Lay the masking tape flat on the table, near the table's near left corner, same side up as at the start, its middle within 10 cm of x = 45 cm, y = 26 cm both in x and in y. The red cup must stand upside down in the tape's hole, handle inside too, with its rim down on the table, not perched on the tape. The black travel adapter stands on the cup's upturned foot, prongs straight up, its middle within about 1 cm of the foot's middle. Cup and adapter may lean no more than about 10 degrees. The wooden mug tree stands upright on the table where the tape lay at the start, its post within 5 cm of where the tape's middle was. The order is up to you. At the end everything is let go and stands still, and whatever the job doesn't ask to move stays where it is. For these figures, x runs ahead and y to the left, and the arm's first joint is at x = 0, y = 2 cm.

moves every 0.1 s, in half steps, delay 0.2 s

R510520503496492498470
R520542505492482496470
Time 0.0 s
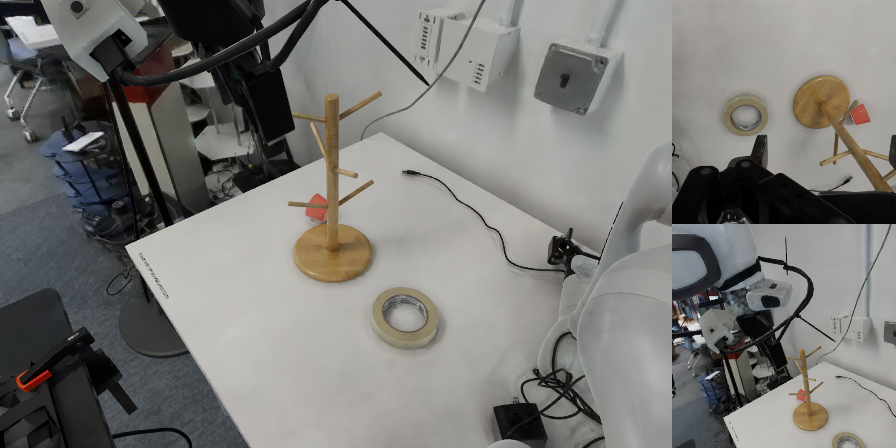C542 R480555345507596527446480582087e370472276

R541584511483464489473
R561620516473448484483
R577652521465434482493
R587670523459426481500
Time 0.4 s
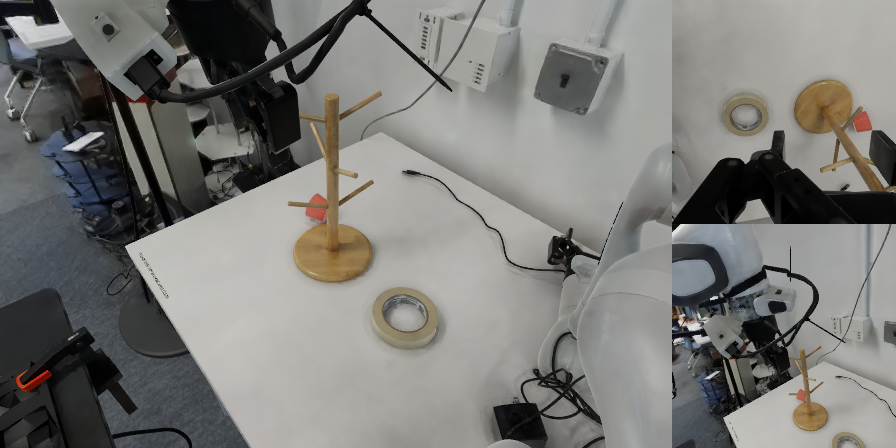C542 R485566346507597521432489573057e378471282

R595676526461420486500
R599676526463416490500
R603674526470414496500
R605672527476412501500
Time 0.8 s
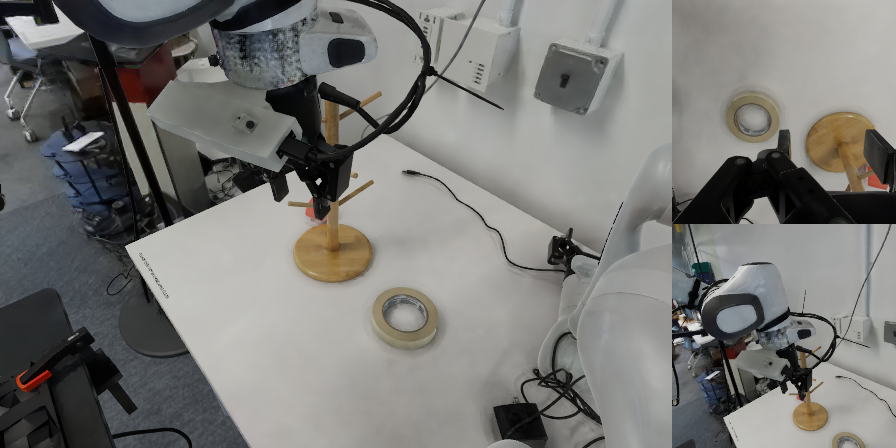C542 R494588349509599507412504547057e393473294

R606672529482412503500
R606672531488414507500
R600664532493422510500
R596658534497430510500
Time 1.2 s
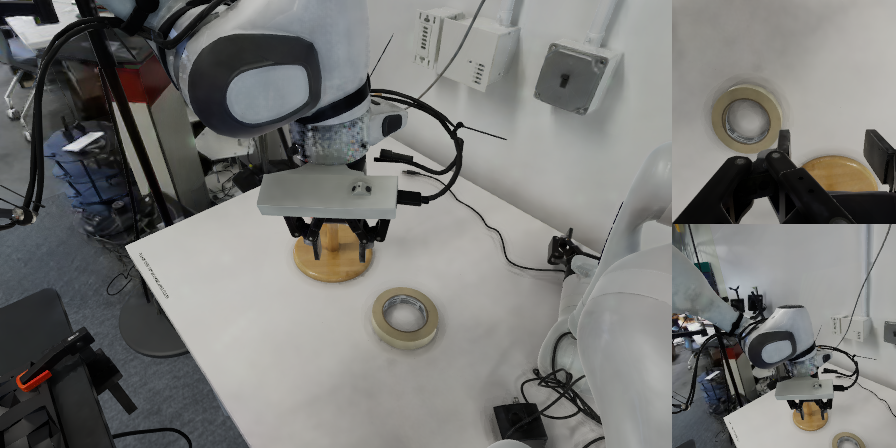C542 R506613351506600499400506504057e413483310

R582638531500446508500
R566620530502460506500
R549590525504474504500
R535564520504482502500
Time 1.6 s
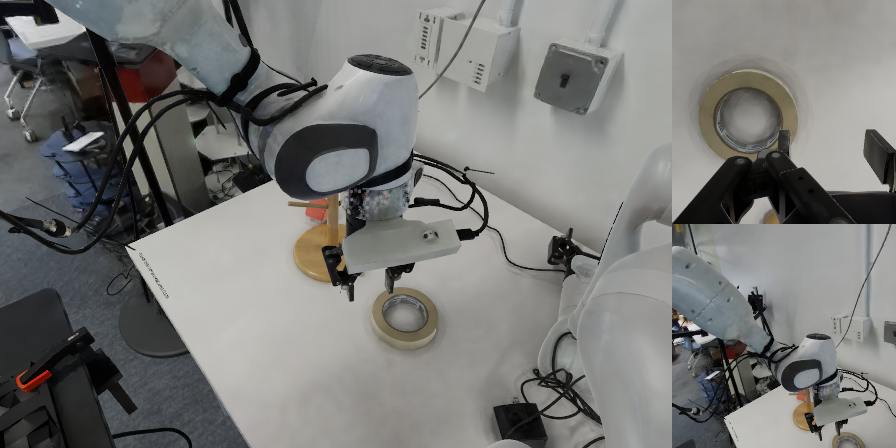C542 R517637354501600496404500472057e430498319

R523534515504490500500
R517514511504494498500
R511502511
R507498508
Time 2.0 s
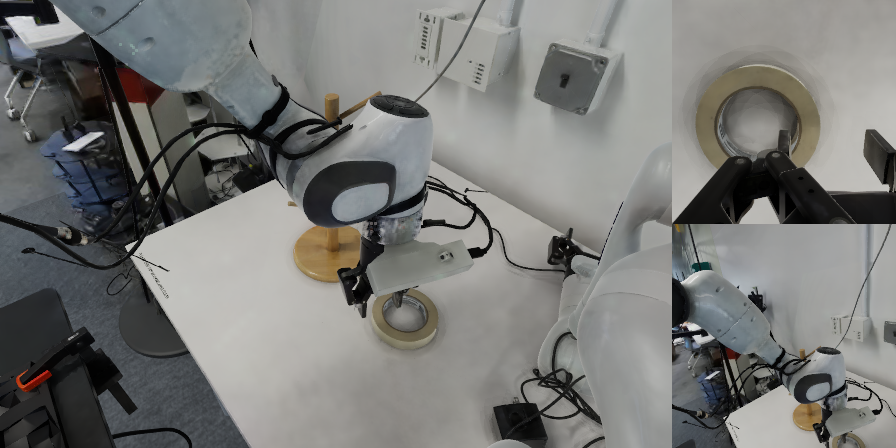C542 R519643355500600496405499468057e435504321

R506498506
R504500504
hold
hold
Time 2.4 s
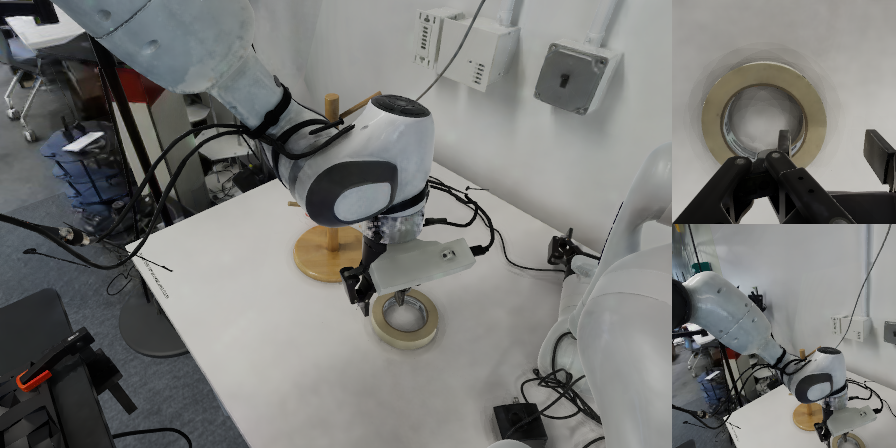C542 R520643356501600496406500467057e435504321

hold
hold
hold
hold
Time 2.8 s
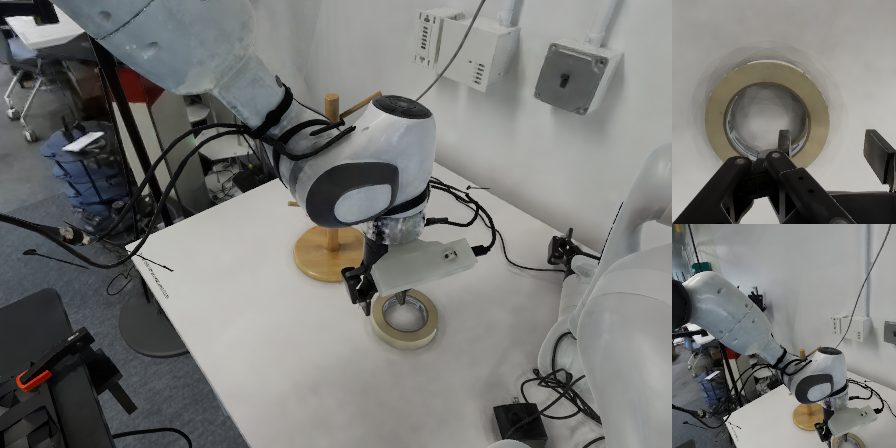C542 R521643356501600498406500467057e436505320

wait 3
R500514500
R500530500
R500546500
R500558500
R502560502
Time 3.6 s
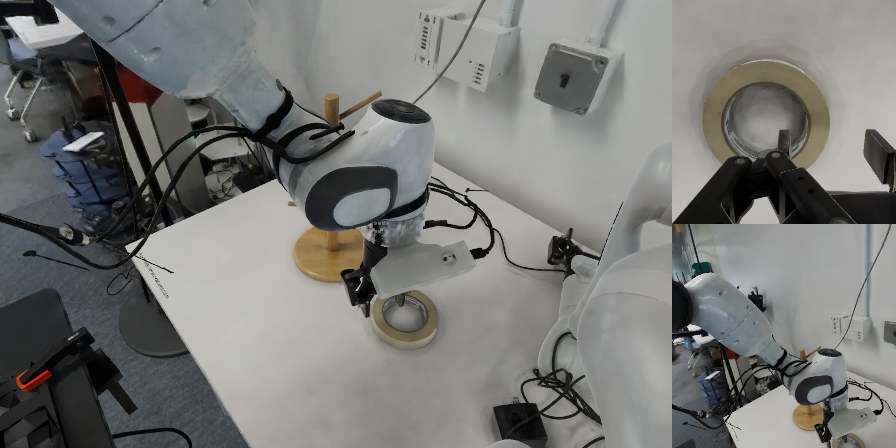C542 R520647356501600498406500467057e437507321

R506560502
R508550504
R510540505
R510524505
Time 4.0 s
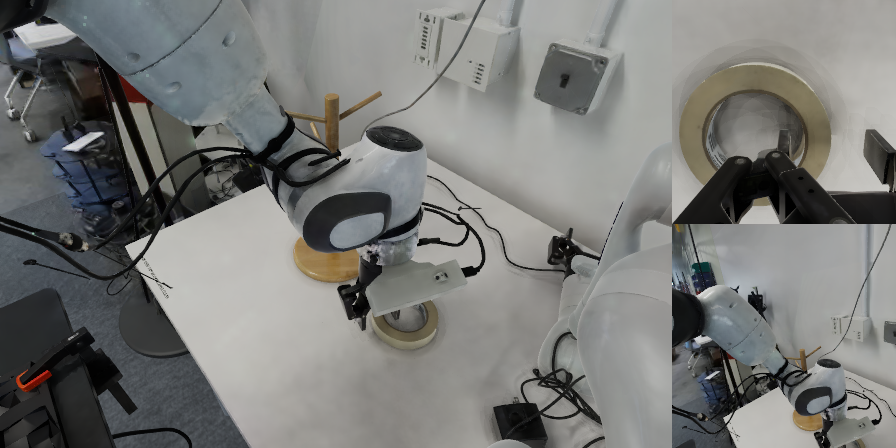C542 R519655356501600498406500467057e439510322

R510512505
R510502505
R508498504
R506498504500500500460
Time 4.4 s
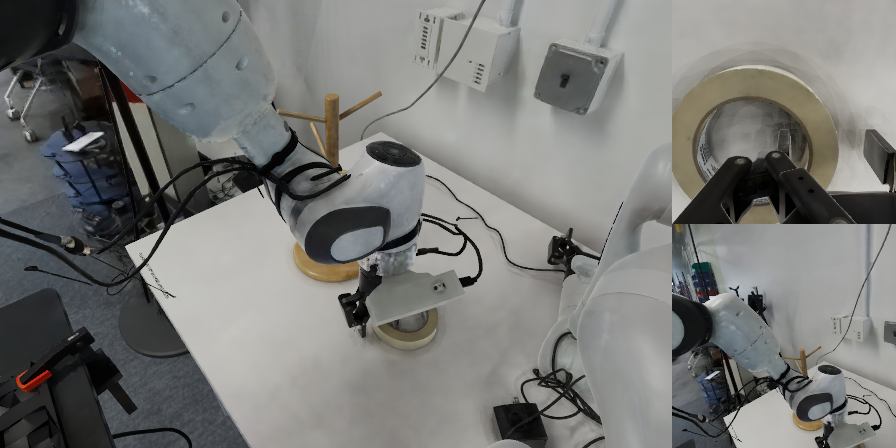C542 R520658356501600498406500467057e440513323

R504500504500500502460
R504500502500500502460
R502502500500500502460
R500502498500500502466
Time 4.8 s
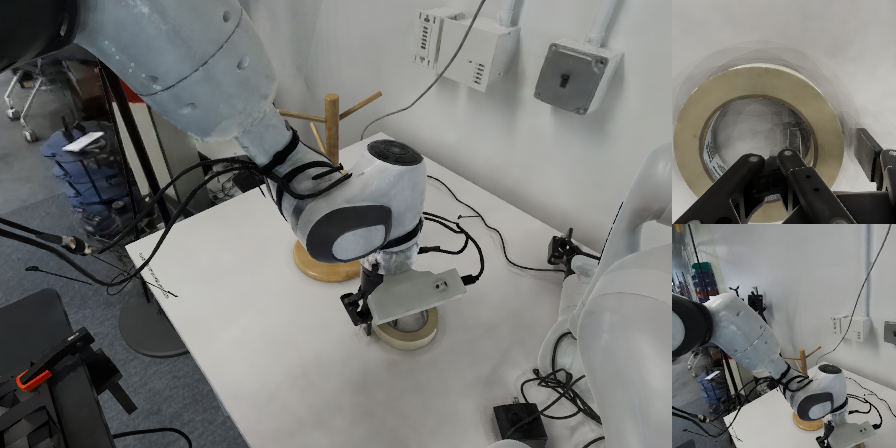C542 R521658357502600498406501467035e441513323

R496500498500500502475
R496500498500500502479
R496500498498500502479
R496500498498500502479
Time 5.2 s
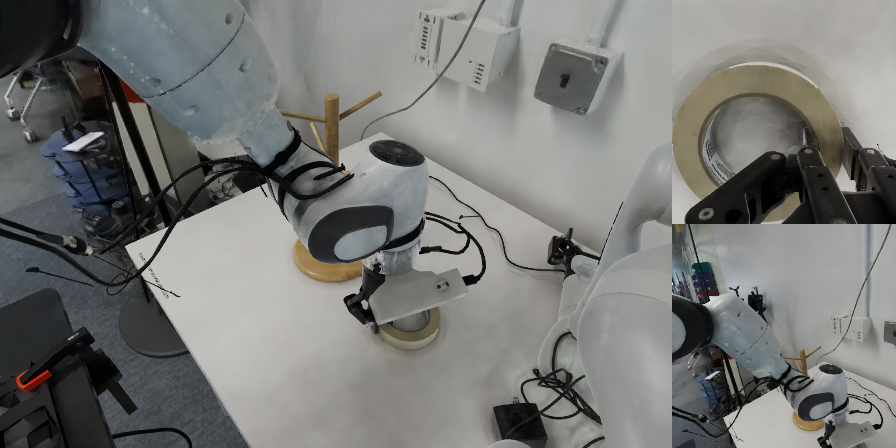C542 R521658357502600498406501467021e441514323

R496502498
R496502498
R496502498
R496502498
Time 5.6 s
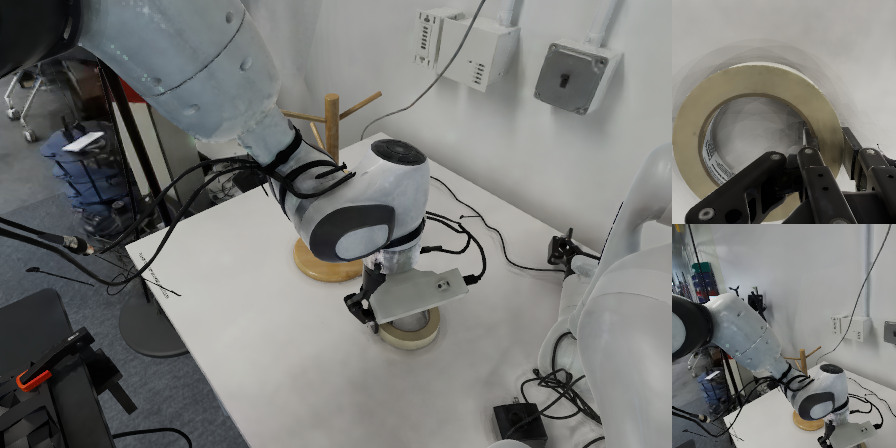C542 R521658357501600498406500467021e441514323

R496502498
hold
hold
hold
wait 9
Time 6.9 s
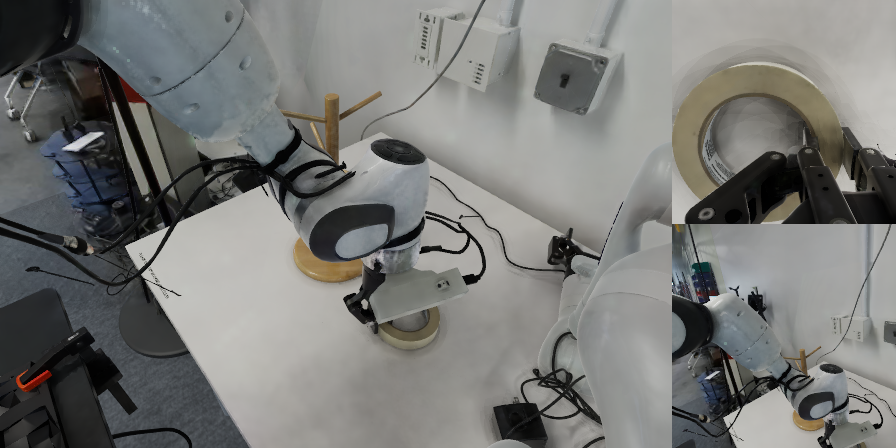C542 R521658357501600498406500466021e441513323

R496482498
R496464498
R473452484504492502490
R452440473510484505490
R410432468514464505490
R378426468520450505490
R352426491520434499490
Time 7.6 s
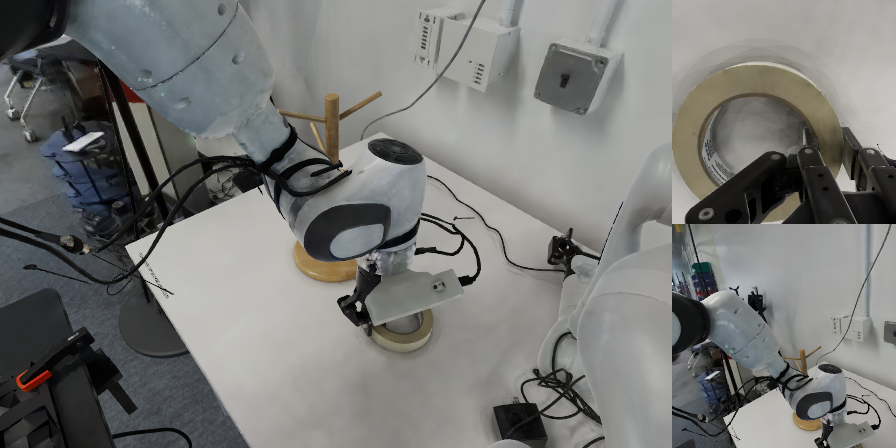C542 R514656354496600497408495461021e439509321

R337428512518422493490
R335434544513414487490
R340438564507410482490
R351444583503410480490
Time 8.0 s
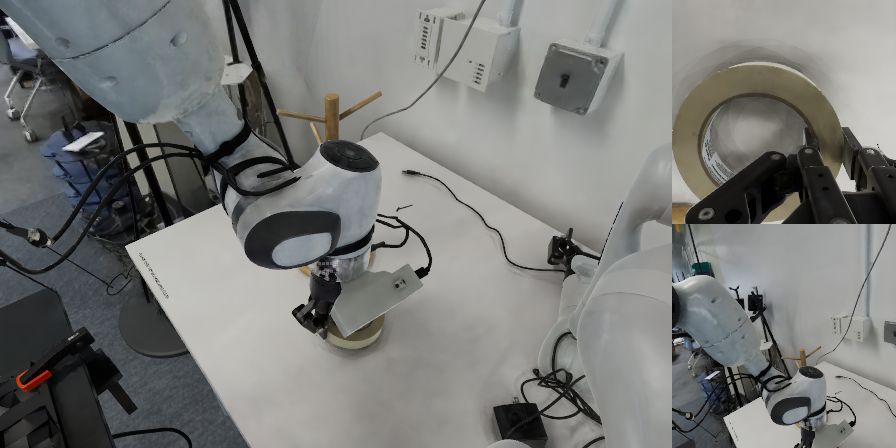C542 R491652354492600502427495432021e433499316

R362448596503410480490
R369454604503410480490
R375458608503412482490
R383466603505416484490
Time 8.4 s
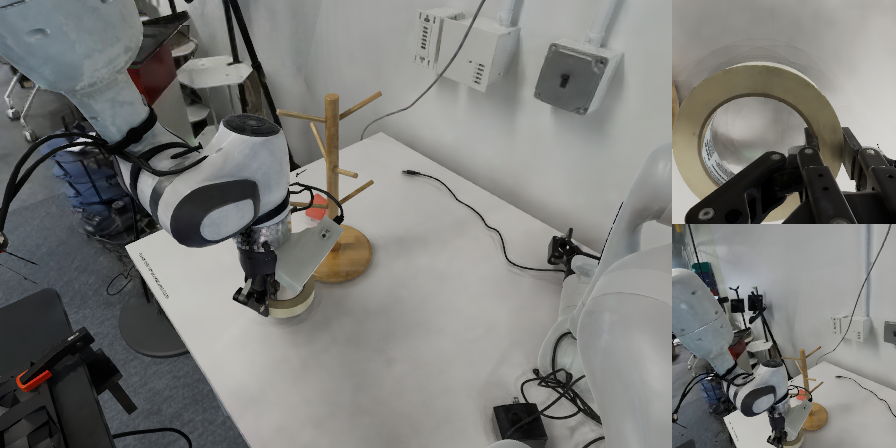C542 R462650368496600497469496405021e422492321

R392472597507418488490
R411478583511428491490
R425484571512438493490
R455494553512454495490
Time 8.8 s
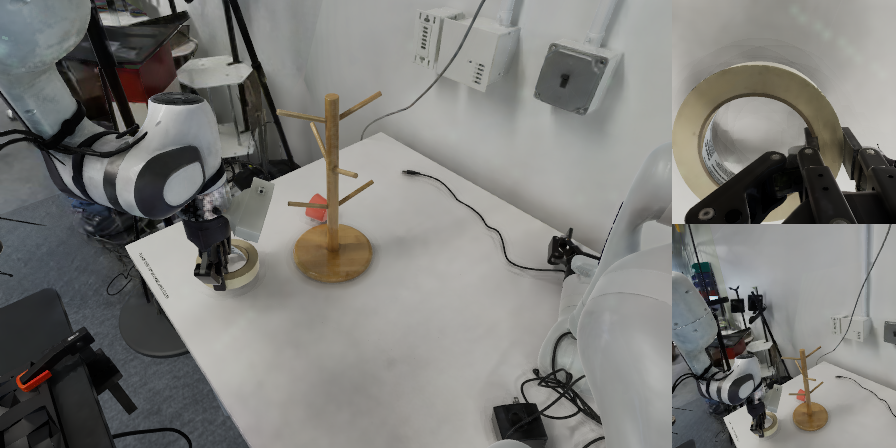C542 R444651379499600495503495400021e415491326

R473504542512466495490
R496514536512480497490
R508522533512486497490
R516524531512492495490
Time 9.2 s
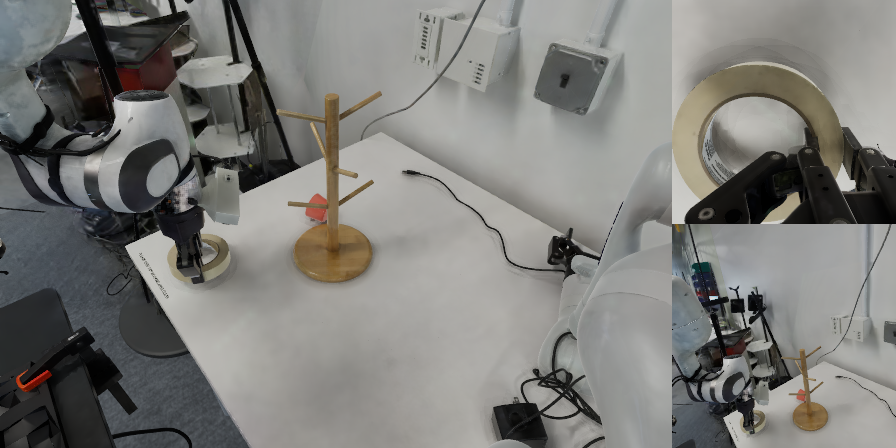C542 R436653382500600495521495402021e413492329

R520524533512492495490
R522512537512494495490
R520502537510496495490
R518500537510498497490
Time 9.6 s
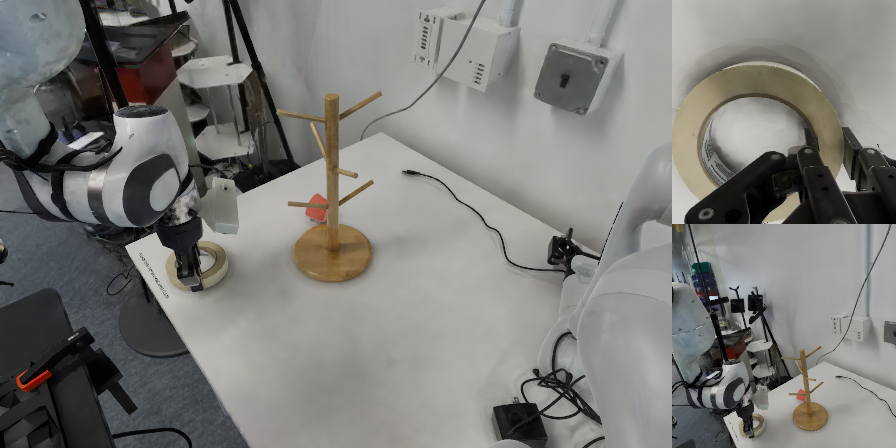C542 R435657381500600496523496403021e414494332

R518500537510498497490
R518500535510498497490
R518500535510498497490
R514498531508498497490
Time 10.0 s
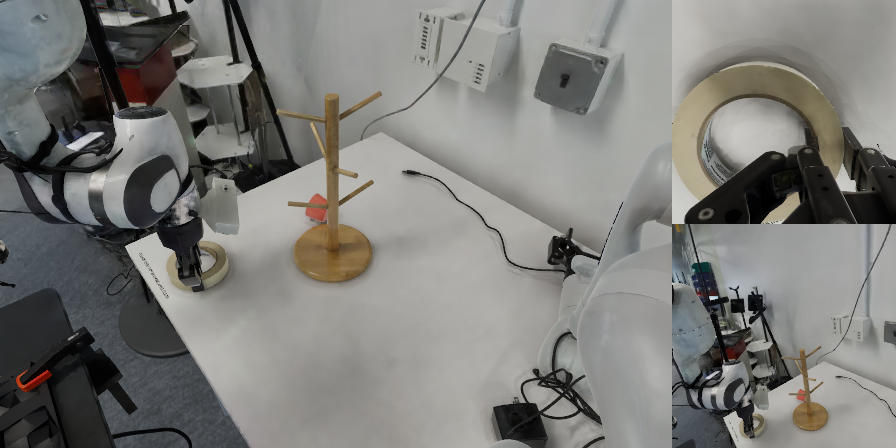C542 R436657382501600497524497403021e414495332

R511496521506498498490
R505496512
R502496504
R500496500
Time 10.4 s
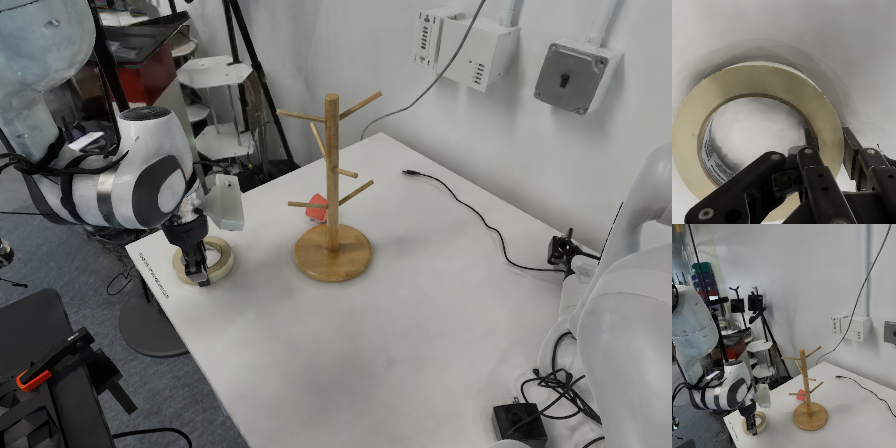C542 R438658386502600500525500403021e415496333

R498496498
R498496498
R498496496
R498496496
R498496496
R498496496
R498496498
R496496498
R496496498
R496496498
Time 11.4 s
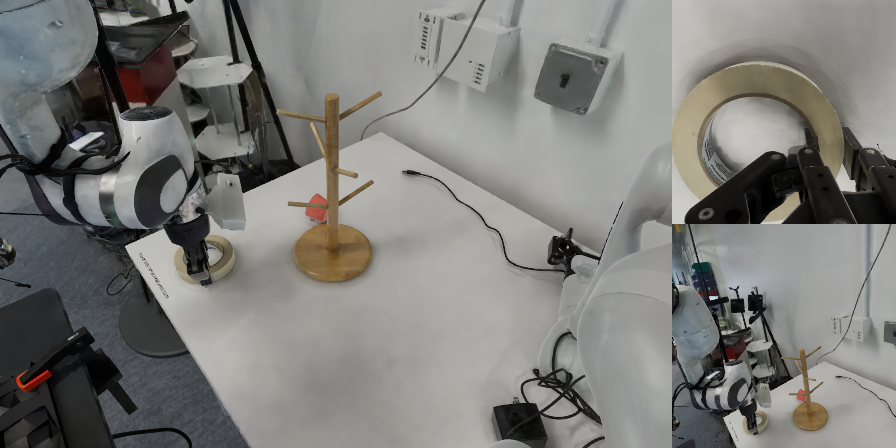C542 R438658386502600501525500403021e416496333

R498496498
R498496498
R498496498500500500527
R498496498500500500527
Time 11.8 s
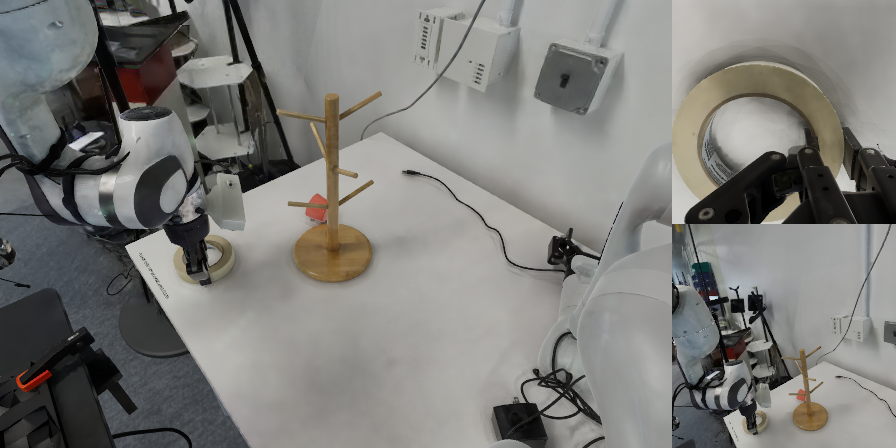C542 R438658386502600501525501403021e416496333

R500496498500500498527
R500496498498500498518
R502498498498500498509
hold
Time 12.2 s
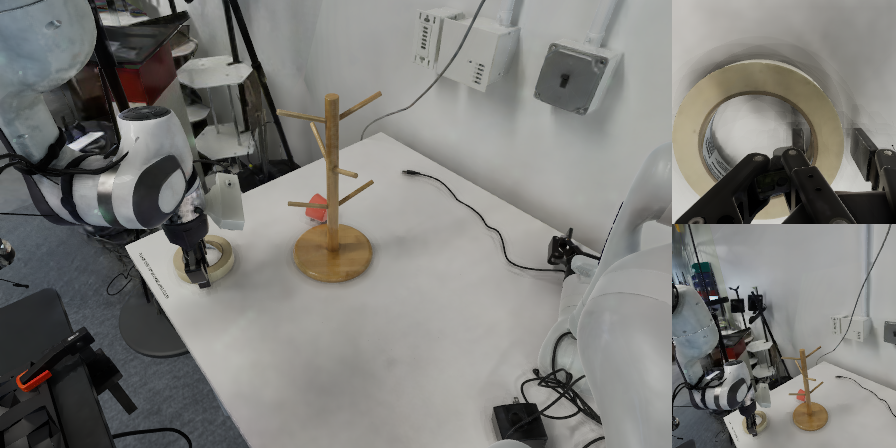C542 R437657386502600501525501403048e415496333

hold
hold
hold
hold
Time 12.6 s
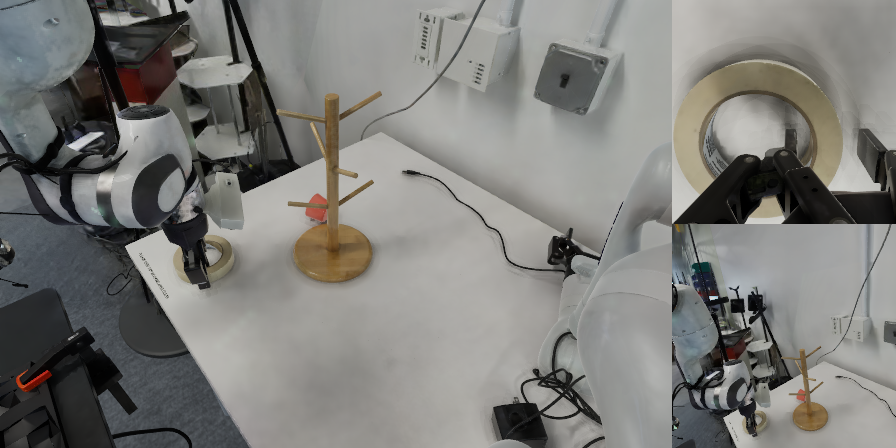C542 R437657386502600501525501403048e415495333

hold
hold
R502478500
R502454500
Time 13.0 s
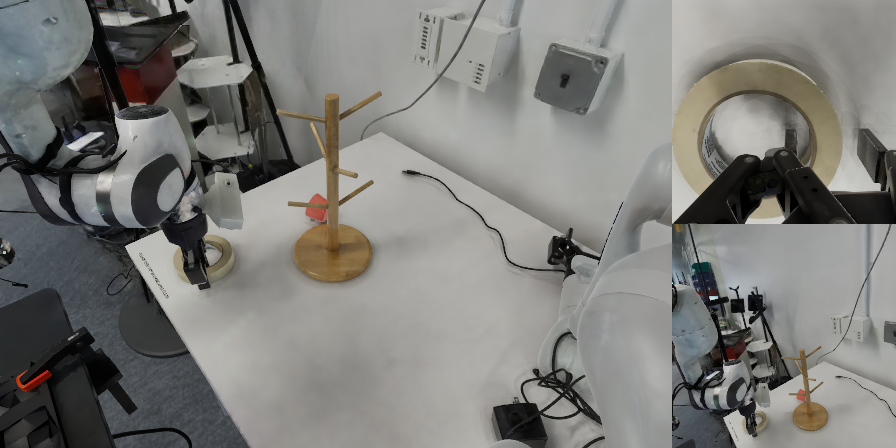C542 R437657386503600501525500403048e414495333

R505412514498516500512
R504376526498532498512
R511350545498556498509
R516336557496574496500
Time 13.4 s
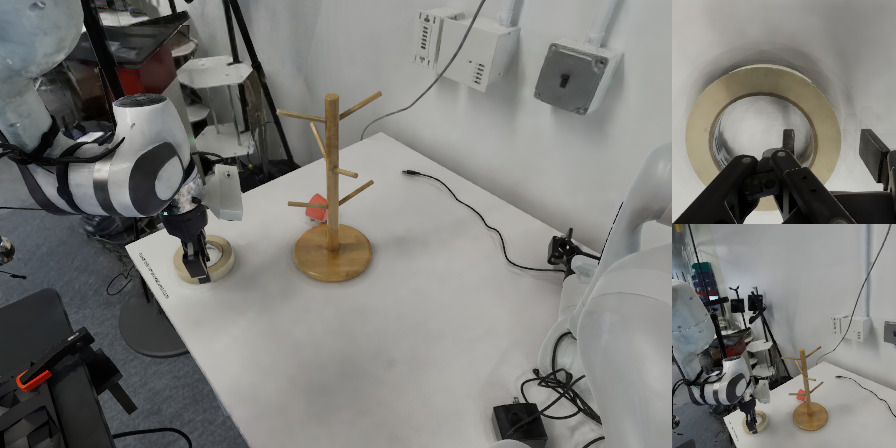C542 R439649388504600500520499402060e411491329

R524334566498584496500
R530340570498588496500
R538346568500590498500
R544352565502592500500
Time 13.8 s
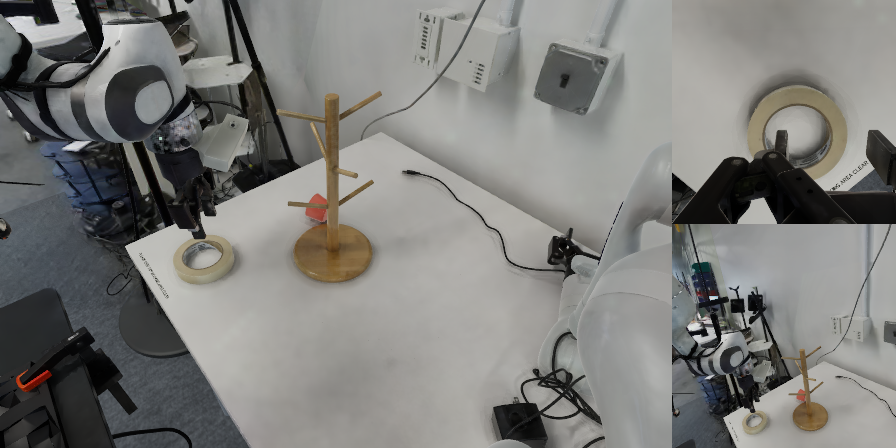C542 R444622397509600495475498403061e401481320

R557358558504592502500
R565362552506592504500
R575368545508590504500
R582372541508590506500
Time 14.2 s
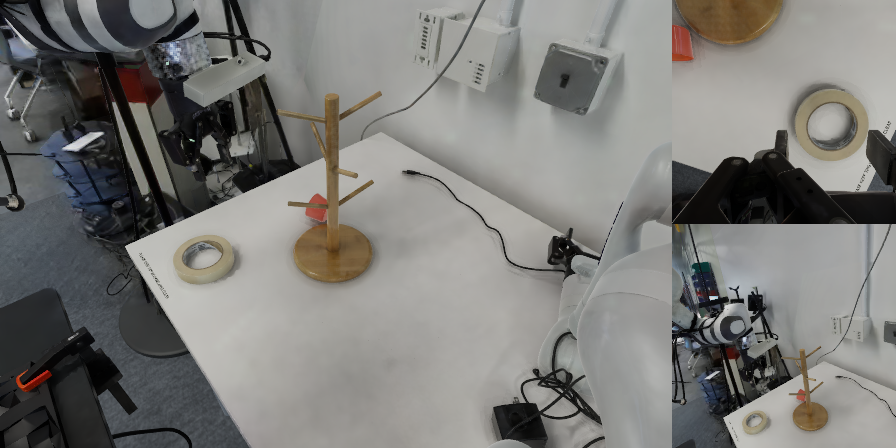C542 R452601403509599493439500421061e397478316

R588380534509590509500
R594388528509590509500
R601402520511590509500
R609416517511590511500
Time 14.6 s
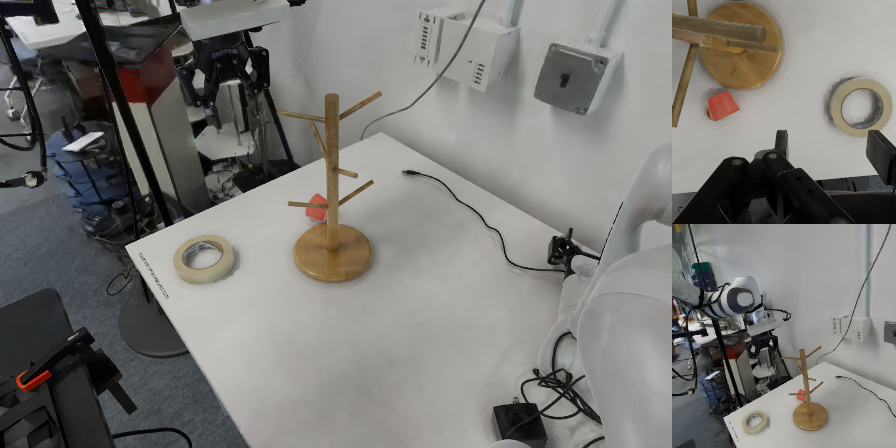C542 R465580406507600494410504457061e398478315

R613438513511590511500
R618454511509588511500
R612474511509584511500
R605490513509578511500
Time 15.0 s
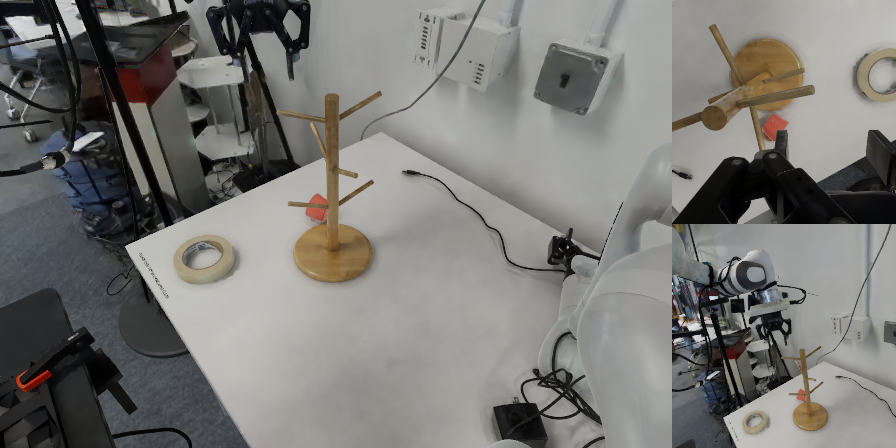C542 R481564403505600496400505503061e402479315

R589506516507566508500
R575518517507558508500
R555528519505542508500
R539534520505532508500
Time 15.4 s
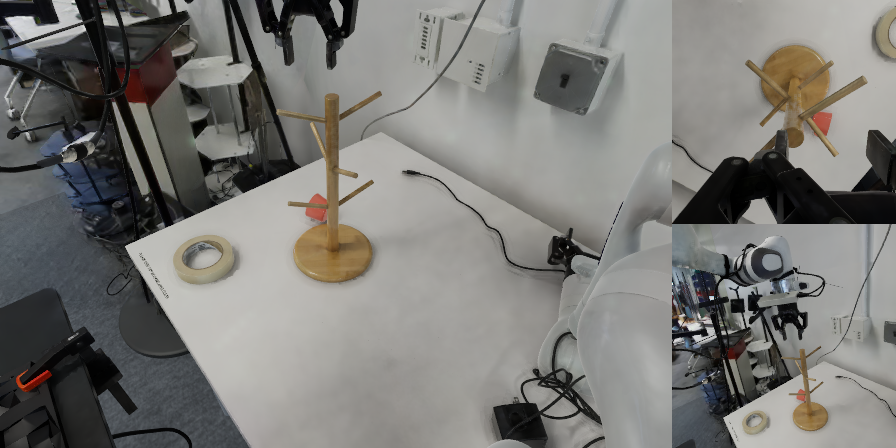C542 R495560401504600498408504540061e407482318

R525532522505518508500
R515528521505510508500
R509524521505504508500
R507520520506500506500
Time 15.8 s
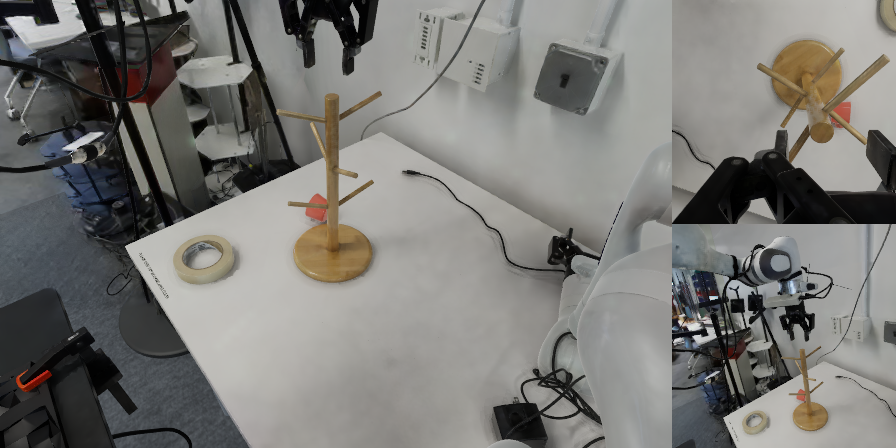C542 R500562401503600498414504552061e410485320

R505520518504500506500
R505520518504500506500
R505520516504498506500
R505516512504498504500
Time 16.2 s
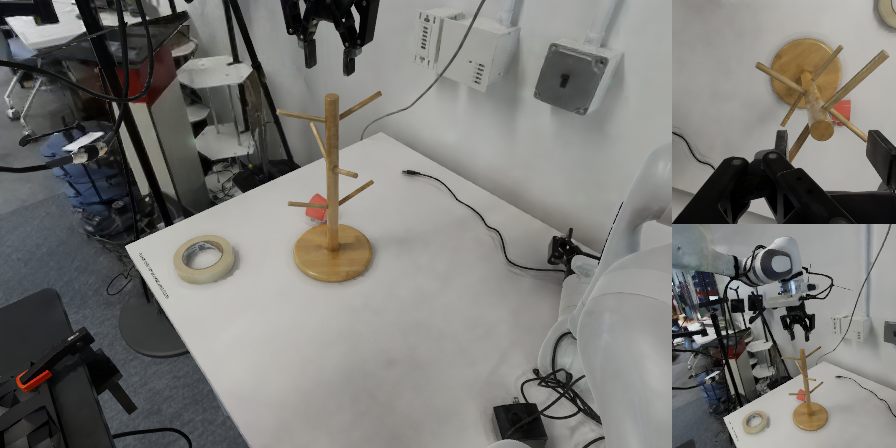C542 R500563402502600499415503553061e411485321

R504508506
hold
R500494502
R498494500
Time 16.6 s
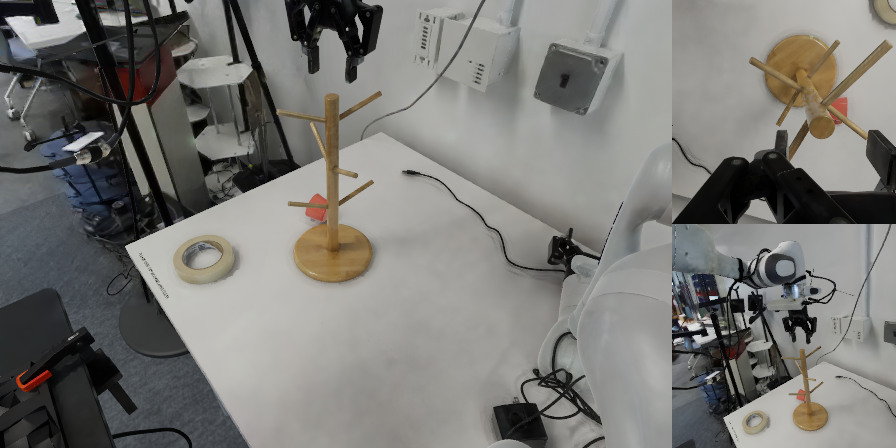C542 R501565403500600500415500553061e413487322

R496496500
R496500498
R496500496
R496500496
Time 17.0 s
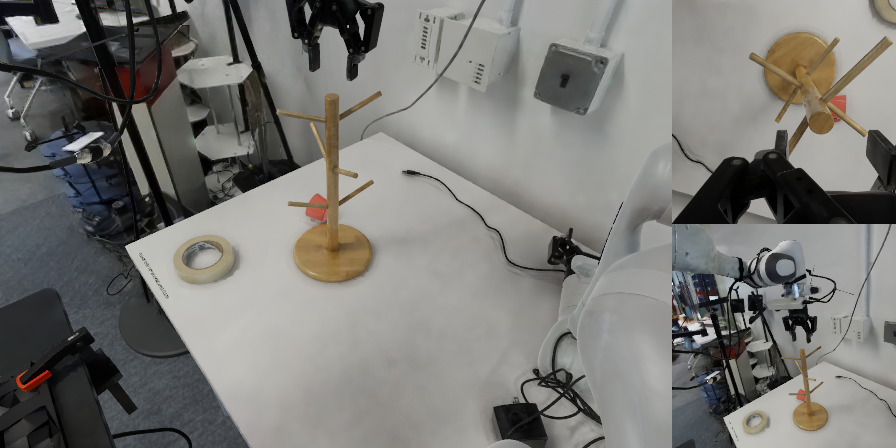C542 R501565404500600501415500552061e413487322

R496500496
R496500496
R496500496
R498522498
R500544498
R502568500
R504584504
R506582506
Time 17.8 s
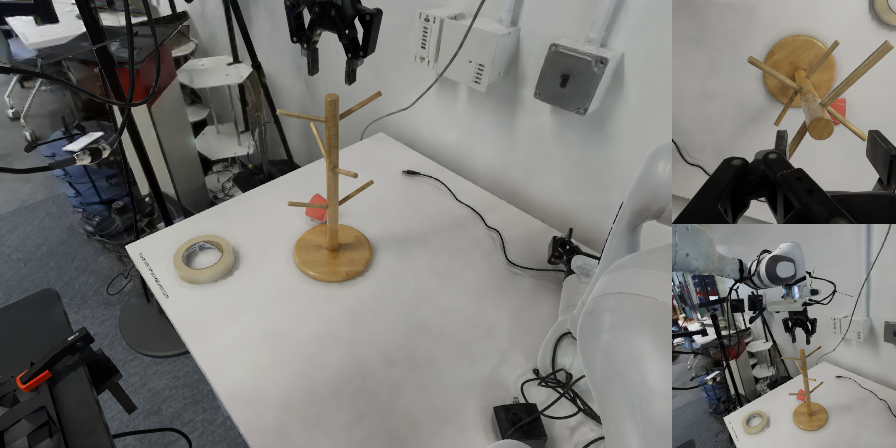C542 R500568403500600500415500552061e413487322

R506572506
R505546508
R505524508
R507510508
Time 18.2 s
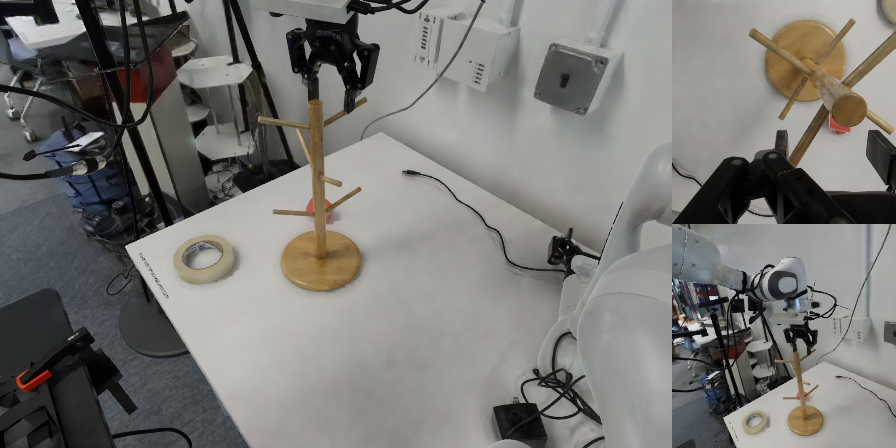C542 R500579403499600499415500552061e414488323

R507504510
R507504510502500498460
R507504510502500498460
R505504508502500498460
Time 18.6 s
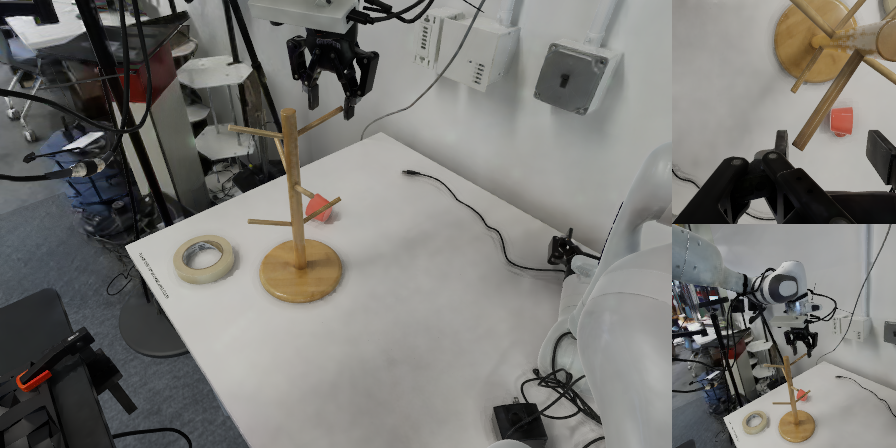C542 R500580403500600499415500552057e414488323

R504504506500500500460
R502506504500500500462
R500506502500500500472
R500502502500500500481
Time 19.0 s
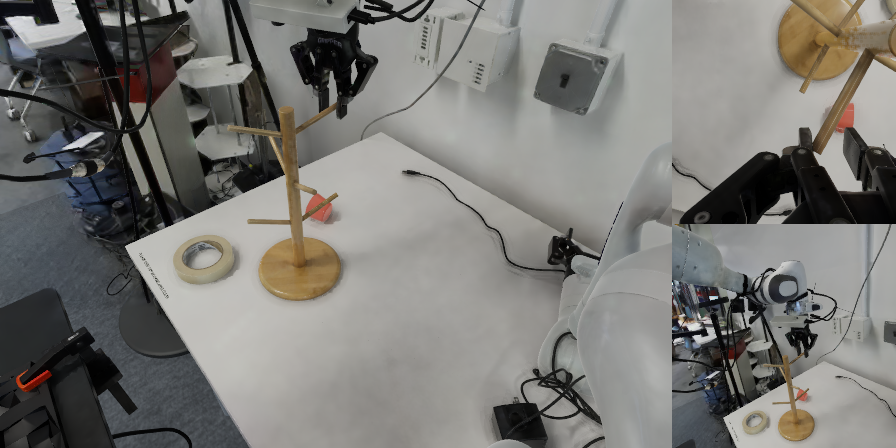C542 R501580403500600500415500552019e414488323

R502502500498500500483
R504502498498500500484
R504502498498500500484
R504502498
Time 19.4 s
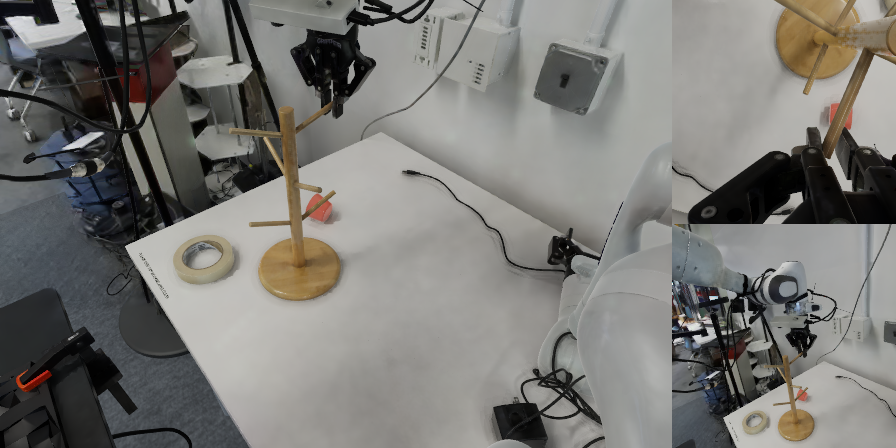C542 R500580404500600501415500552017e414488324

R502502498
R502502498
R502502498
R502502498
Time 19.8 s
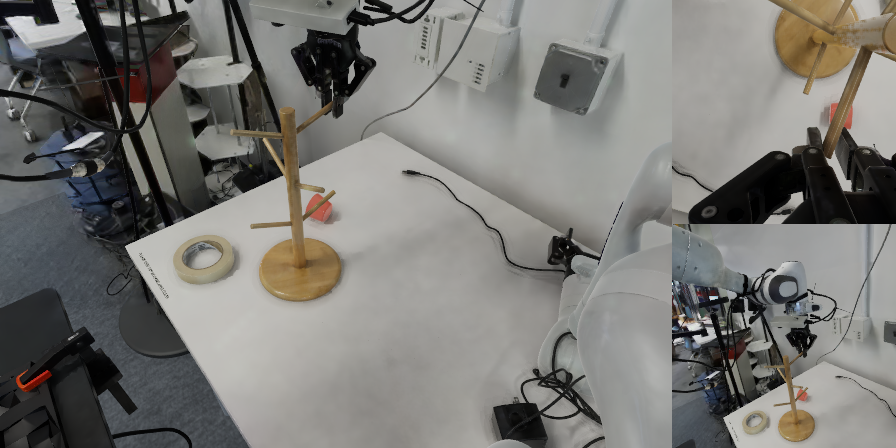C542 R500580404500600501415500552016e414489324

R502502496
R502502496
R500502496
R500502496
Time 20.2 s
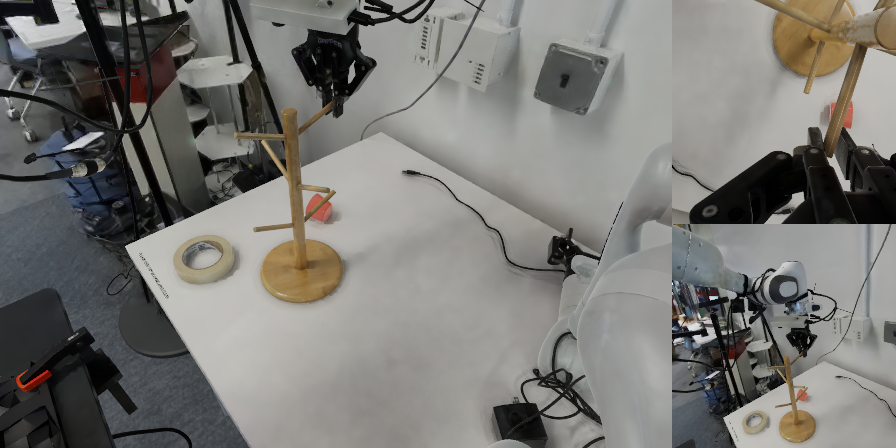C542 R501580404500600501415500552015e414489324

R500502496
R500502496
R500502496
R500502496
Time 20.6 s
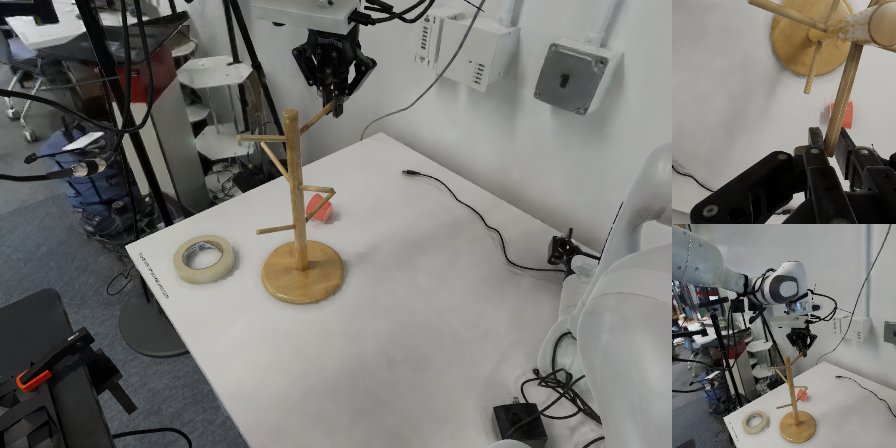C542 R501580404500600501415500552014e414489324

R500502496
R500502496
R500502496
R500502496
R500502496498500500540
R500502496498500500540
R500502498500500500540
R498492506502500500535
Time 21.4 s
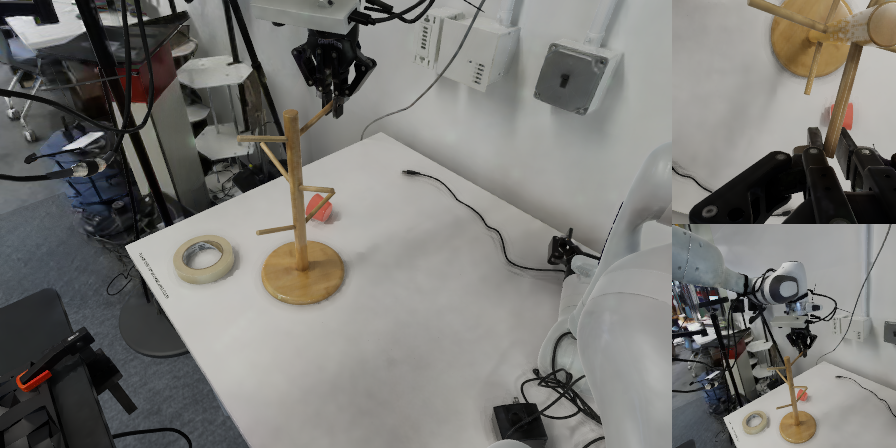C542 R501582403500600499415500552029e415489324

R497482510504500498527
R497480510504500498518
R498482508504500498509
R496486504
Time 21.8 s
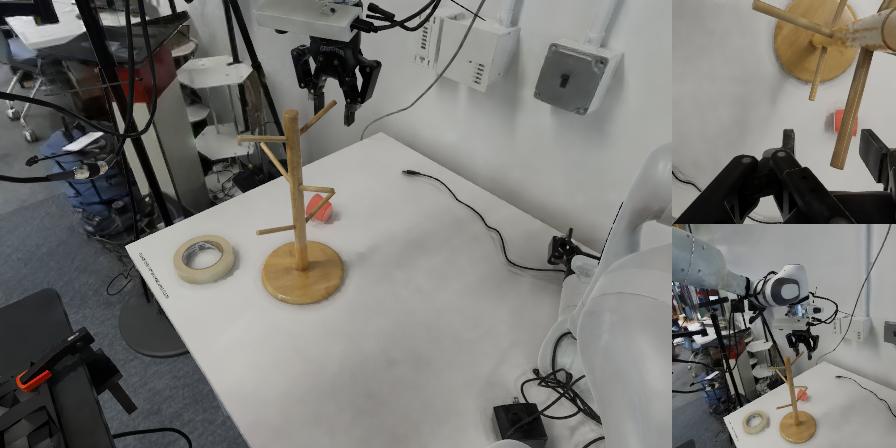C542 R501582403500600499415501552060e415490324

R496492502
R496498500
R494502500
R494504500
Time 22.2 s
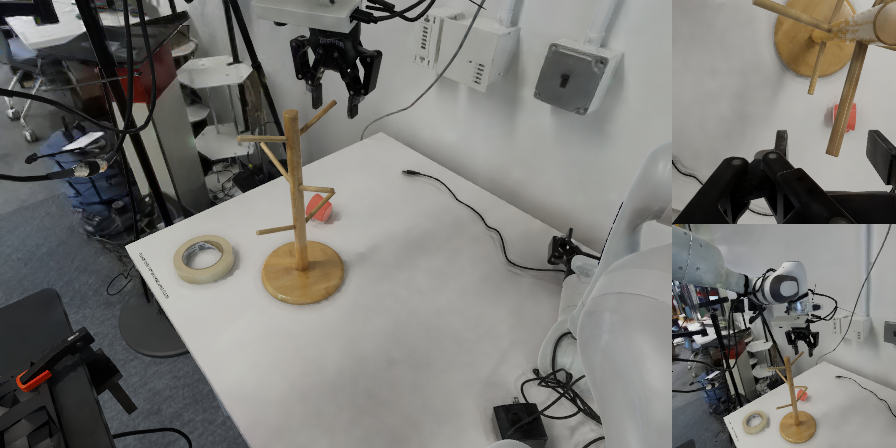C542 R501579404501600500414501552061e415489324

R494506500
R496504498
R483502485502504500500
R470500474502506500500
